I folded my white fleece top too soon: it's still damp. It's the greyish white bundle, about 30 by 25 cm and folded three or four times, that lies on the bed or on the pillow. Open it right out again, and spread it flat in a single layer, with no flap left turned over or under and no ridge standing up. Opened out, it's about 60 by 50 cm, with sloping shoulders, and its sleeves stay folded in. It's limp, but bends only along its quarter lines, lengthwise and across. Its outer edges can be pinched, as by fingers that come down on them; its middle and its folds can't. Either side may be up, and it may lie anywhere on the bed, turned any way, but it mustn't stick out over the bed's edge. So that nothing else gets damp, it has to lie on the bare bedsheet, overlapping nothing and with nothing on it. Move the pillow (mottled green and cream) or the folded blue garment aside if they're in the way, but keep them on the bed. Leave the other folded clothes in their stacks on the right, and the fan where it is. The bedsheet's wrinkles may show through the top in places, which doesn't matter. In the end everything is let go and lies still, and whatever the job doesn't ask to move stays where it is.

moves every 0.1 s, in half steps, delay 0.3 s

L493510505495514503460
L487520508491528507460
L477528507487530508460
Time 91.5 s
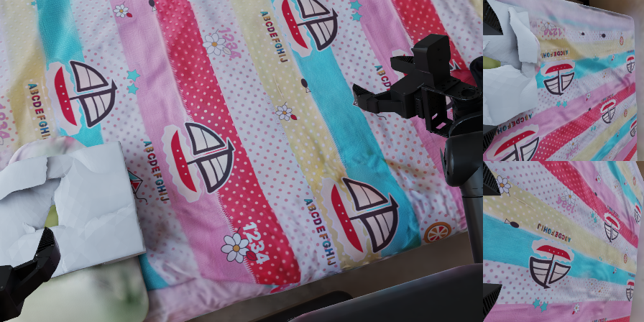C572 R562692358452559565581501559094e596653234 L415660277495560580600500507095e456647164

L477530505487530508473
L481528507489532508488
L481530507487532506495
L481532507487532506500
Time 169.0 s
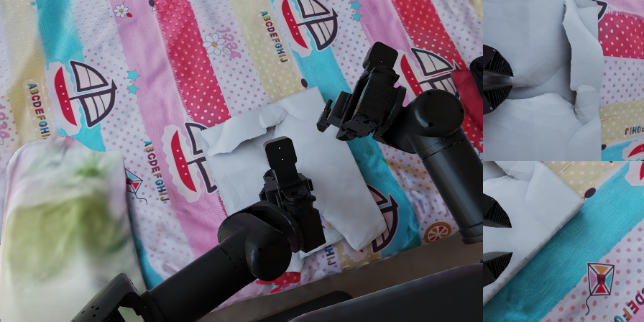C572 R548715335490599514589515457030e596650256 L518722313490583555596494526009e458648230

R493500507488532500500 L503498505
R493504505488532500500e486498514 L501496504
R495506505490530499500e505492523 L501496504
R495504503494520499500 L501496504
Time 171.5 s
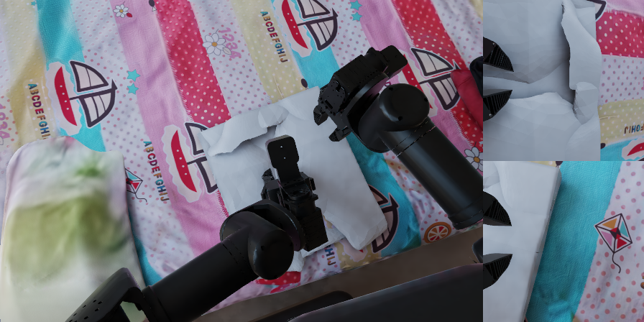C572 R547716337496600502562504422034e595647264 L519721314490583556596494526024e458647231

R489490490514464498500 L499486492
R494492487512464498500 L499486492
R494496485510464497500 L495486493
R492496487512464498500e535478511 L493488495
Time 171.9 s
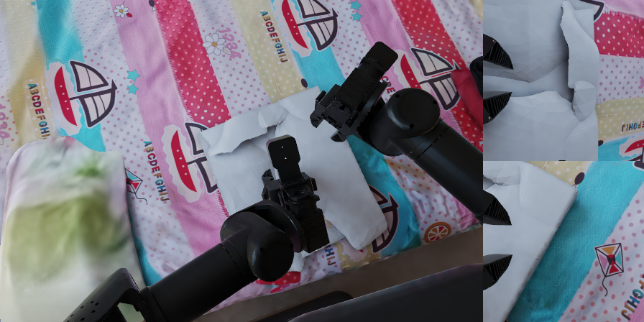C572 R545714336496599511580510441035e604644266 L519719313490582556596494526027e457647231

R488498482513464496500e533478511 L467492503495498493500
R486496484513464496500 L448496509492496485500
R482496481512464498500 L429496518492494485500
R484498484512466498500 L433498515490494484500
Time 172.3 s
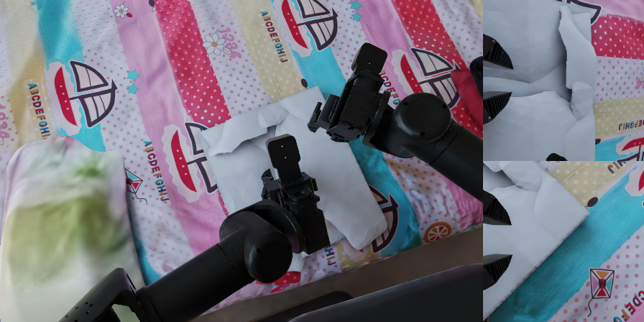C572 R544712334494598520592513464035e611640267 L518716312491583555596492526027e454646230

R481500479512464498500 L439500516492494487500
R479502477512464498500 L446504513496496487500
R472506468512466498500 L465508507497498493500
R465512461513464496500 L478512501
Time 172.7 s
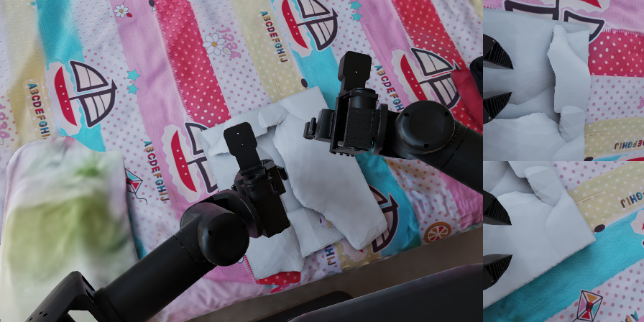C572 R541711331490596528599513490035e615637268 L506716315500587549594483531027e444644229

R462516456510464497500 L490514499
R467514461510468497500 L488516498
R479508475507480497500 L488514496
R483512479502486498500 L493510495
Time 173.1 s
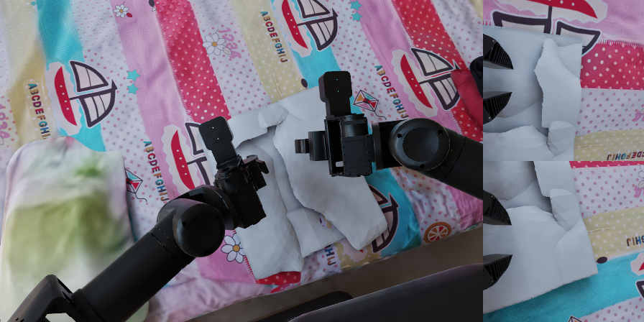C572 R535712325484593534598510517035e617636268 L500717317503588548592479532027e440642228

R482516487504486501500 L495508495
R482518485502488500500 L495506495
R486516488502490498500 L497506495
R487512490502492500500 L497506495
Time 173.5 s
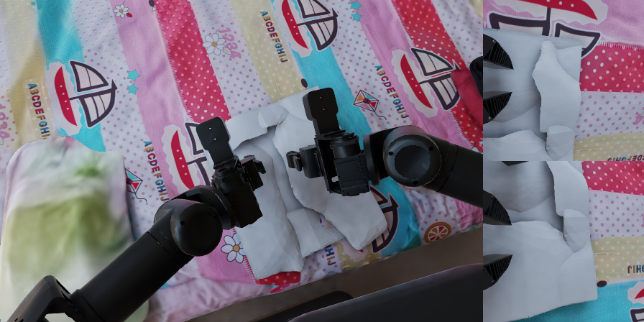C572 R531714321480591537595508531035e617636268 L499718318503588548592479532027e440642228

R490512488500494500500 L497506495
R491512491500494498500 L497504495
R487512490502494500500 L496504497
R487510490502494500500
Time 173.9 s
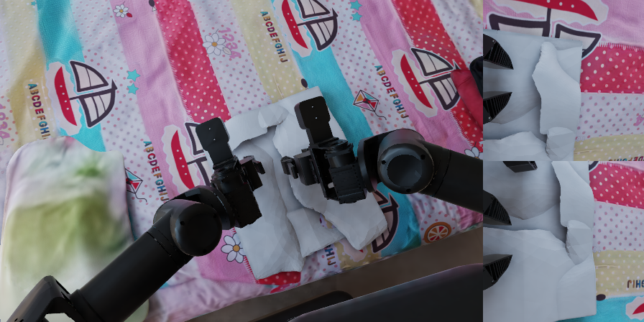C572 R528717320478590538592506537035e616637268 L498719318503588548592479532027e440642228

R493508489
R497506492
R497504495
R499504496
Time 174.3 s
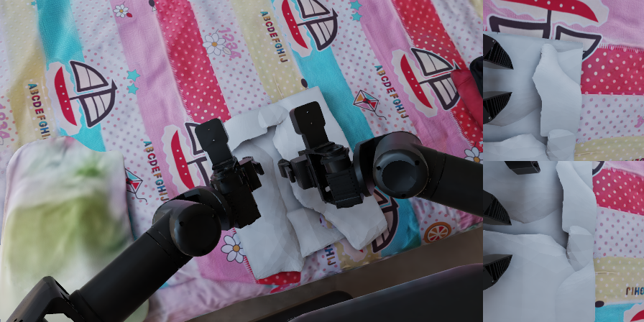C572 R527718319477589539591505541035e615637268 L498719317503588548592479532027e440642228

R497502495
R497502495
R499502496
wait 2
L500506500
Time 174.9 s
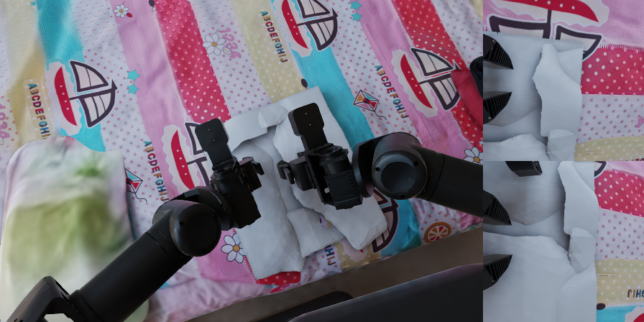C572 R526719319477590538591505541035e614638268 L498719317503588548592479532027e440642228

L500510502
L500510502
L500510502
L500512502
L500512502
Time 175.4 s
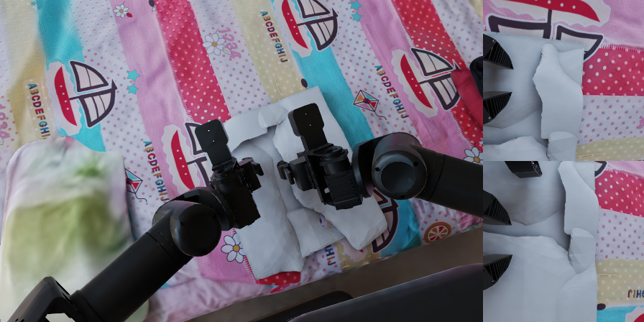C572 R526719319477590538591505541035e614638268 L498721317503588548592480532027e440642228

L502510502
L500500500
L500500500
hold
